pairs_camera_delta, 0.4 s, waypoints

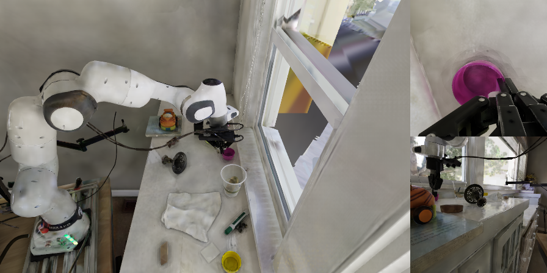R 78 65 1015, 16 76 63, -96 -1 26, 4. Camera 753, 0 -75 -66

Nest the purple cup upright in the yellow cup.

position x=-69 y=-27 z=-151 rotation rx=-0.5 ry=+13.7 rz=+12.5 grip=-3
